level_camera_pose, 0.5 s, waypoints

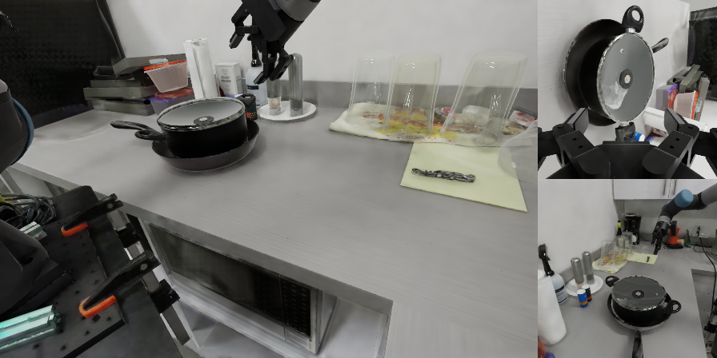R -58 93 618, -60 64 48, -50 -77 40, 85. Camera 350, -5 54 84, 100 9 0
R486523405440564548450423540085

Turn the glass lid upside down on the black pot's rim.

done
